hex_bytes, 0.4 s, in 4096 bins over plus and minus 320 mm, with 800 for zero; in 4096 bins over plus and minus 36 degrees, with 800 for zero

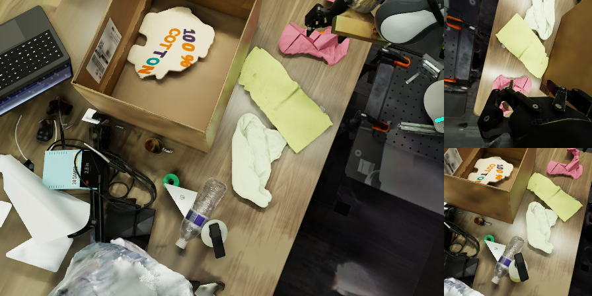R 279 935 491, -21 97 -8, -97 -20 11, 87. Camera 1153, 1 98 20, 100 -1 0

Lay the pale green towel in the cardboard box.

A9B9EB91B90A7BC6F7009
